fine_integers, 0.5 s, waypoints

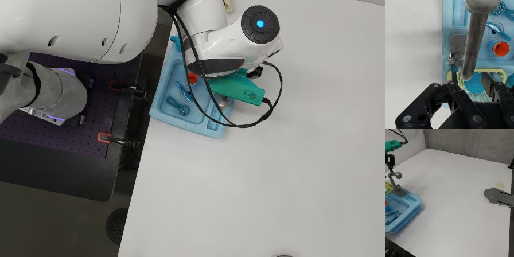R 503 158 253, -1 2 -100, -99 11 1, 44. Camera 434 -72 1053, -1 6 -100, 98 20 0
50343,15842,25251,-20919,23384,362,4362

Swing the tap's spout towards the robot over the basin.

50485,15578,24320,-20873,23520,71,342
